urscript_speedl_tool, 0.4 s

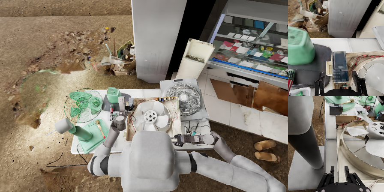R 221 1035 163, -78 62 6, 3 -6 100, 26. L -127 1044 455, 14 60 78, 99 -15 -6, 69. Camera 1195, 0 89 46, 100 0 0

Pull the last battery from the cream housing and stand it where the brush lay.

speedl(in_tool([0.000, 0.000, 0.001, 0.00, 0.00, 0.00]), a=5) # right
rq_move(161) # right
speedl(in_tool([0.014, 0.005, 0.028, 0.00, 0.00, -0.01]), a=5) # left
rq_move(2) # left
